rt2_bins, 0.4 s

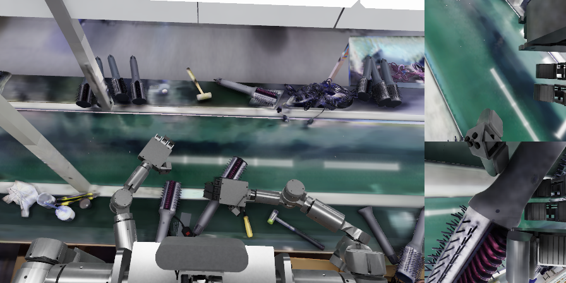R 363 -54 95, 30 17 -94, -51 -80 -31, 37, tips -59 -68 135, -70 -118 137, -41 -125 130, -6 -90 63. L 500 206 132, -2 15 -99, 100 2 -2, 61, tips -57 77 133, -68 144 127, -47 172 130, -11 105 33. Camera -14 -9 1227, 48 -1 -87, 3 -100 2

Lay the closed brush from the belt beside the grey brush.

0 112 130 120 113 132 155 209 128 128 128 128 128 128 128 128 128 128 128 128 128 128 128 128 128 128 132 128 128 128 128 128 128 128 128 128 128 128 128
